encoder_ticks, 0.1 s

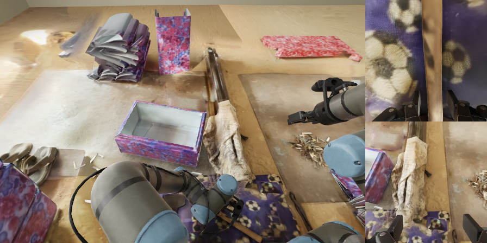R joints -72 -55 -110 -77 84 15, 379 -394 494, 50 3 -87, 2 -100 -2, 88. L joints -139 -116 -120 -34 91 76, 230 -123 23, 0 0 -100, -82 58 0, 44. Camera -80 52 1005, 68 -2 -73, -3 -100 0
1227,1427,794,1169,3001,2220,88,462,733,681,1661,3088,2910,44

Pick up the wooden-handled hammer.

1227,1427,794,1169,3001,2220,88,462,729,680,1667,3088,2909,43
